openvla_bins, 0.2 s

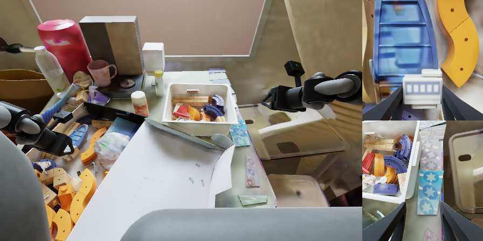R 296 -60 598, -25 3 97, 96 10 25, 40. L -412 105 642, 8 47 88, 96 20 -20, 41. Base. Camera 608, 1 -70 -71

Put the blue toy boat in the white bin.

128 128 128 128 128 128 118 128 127 127 128 128 128 100 128 128 128
